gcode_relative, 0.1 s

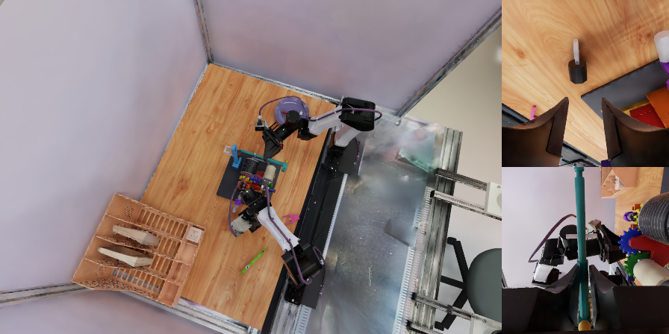R 295 -100 201, 50 86 0, -2 1 -100, 14. L 247 116 63, 12 14 -98, 85 -52 3, 41. Camera 214 303 1349, 10 -28 -95, -94 -34 0

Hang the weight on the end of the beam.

T1 G91 G1 X0.0 Y0.0 Z0.0 A0.0 B0.0 C0.0 S0.0
